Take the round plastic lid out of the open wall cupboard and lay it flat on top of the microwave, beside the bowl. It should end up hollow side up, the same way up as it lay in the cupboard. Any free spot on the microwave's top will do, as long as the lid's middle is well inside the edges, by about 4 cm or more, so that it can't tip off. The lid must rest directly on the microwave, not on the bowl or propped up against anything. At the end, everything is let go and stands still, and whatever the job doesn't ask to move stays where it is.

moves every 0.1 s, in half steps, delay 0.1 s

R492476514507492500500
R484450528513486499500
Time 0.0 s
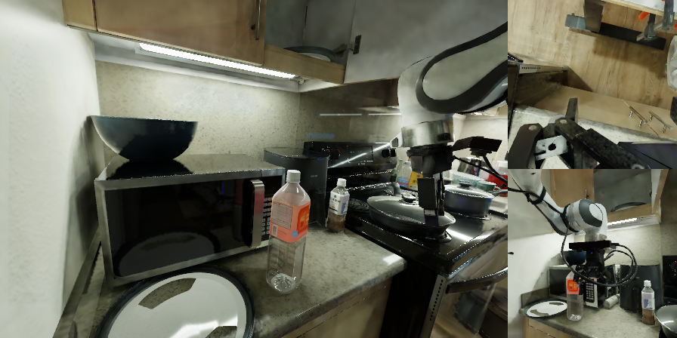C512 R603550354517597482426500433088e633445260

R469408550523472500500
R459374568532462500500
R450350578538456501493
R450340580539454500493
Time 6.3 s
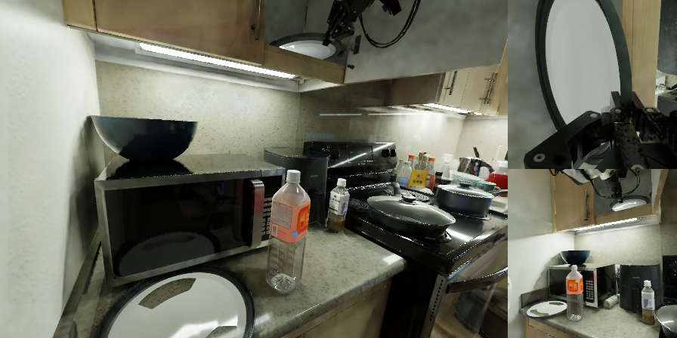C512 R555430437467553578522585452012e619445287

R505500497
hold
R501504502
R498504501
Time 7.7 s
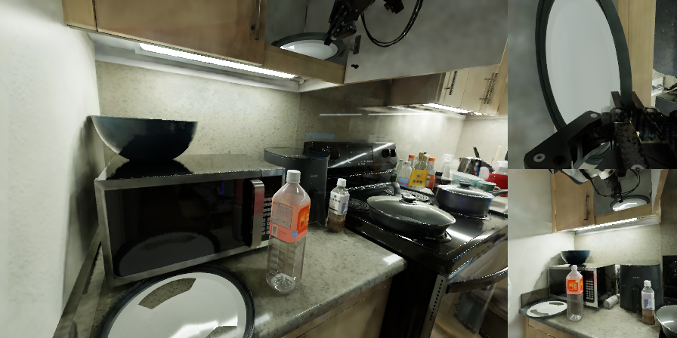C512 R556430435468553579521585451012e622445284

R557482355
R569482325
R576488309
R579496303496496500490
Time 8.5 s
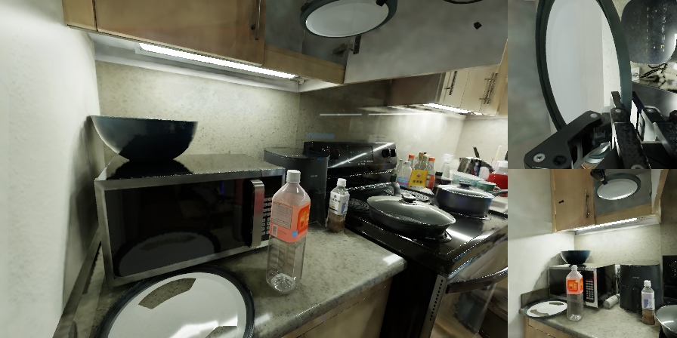C512 R574422388466552578521585452012e648450250

R498632374497486499490
R469670412497484499490
R448682443499482503490
R434684462502480503490
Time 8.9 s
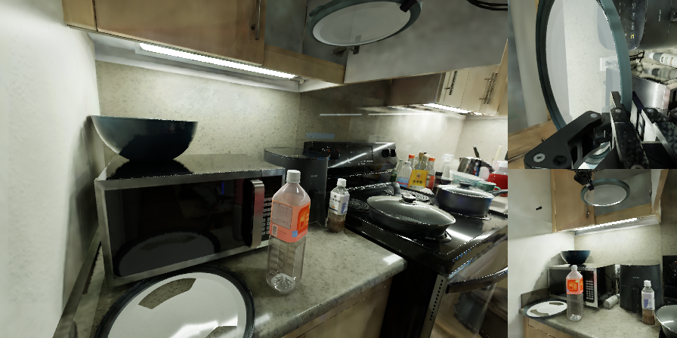C512 R573442372463554575526584452012e658459237

R427680471502478503490
R420672482501478506490
R414664492501478506490
R408654512501478506490
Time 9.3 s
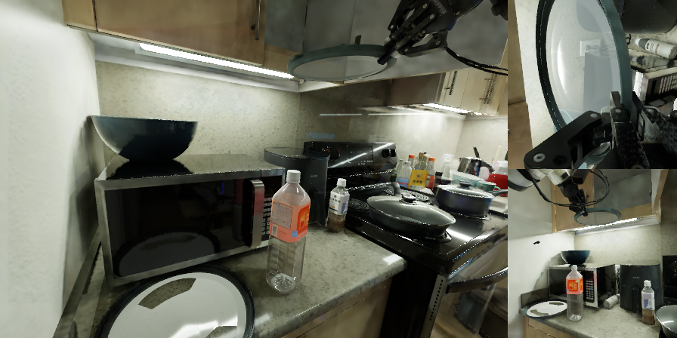C512 R562469369456554572530584455012e661461236

R401648533501480506490
R393640556499482505490
R387634573499482505490
R381630586499484505490
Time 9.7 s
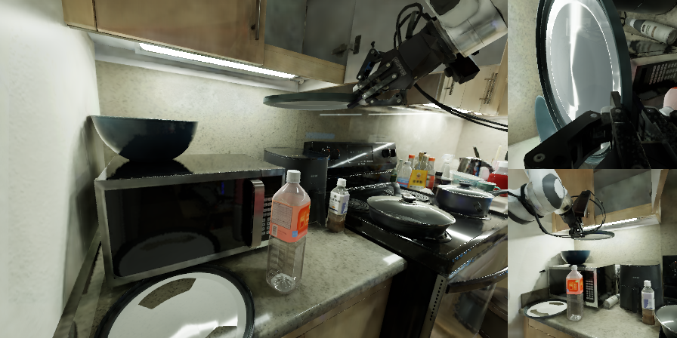C512 R549491373449553568534585459012e654454245

R379630594500484504490
R378630600499486503490
R375628603501486502490
R390618597503488501490
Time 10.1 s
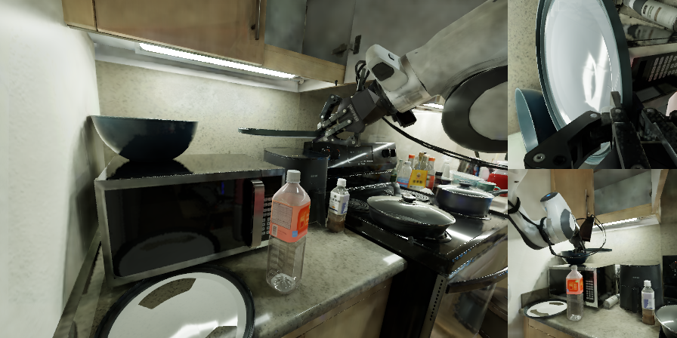C512 R534511382444553563536585460012e637446264

R405612591504490502490
R431590573504494502490
R454568557
R470542541
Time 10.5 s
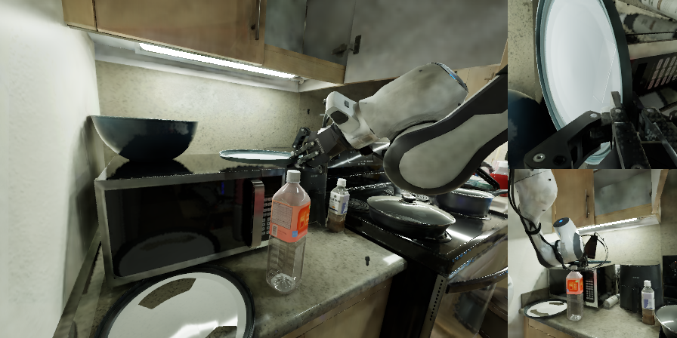C512 R523529390441554560538584462012e620445282

R482524529
R490508522
R495506519
R498504520
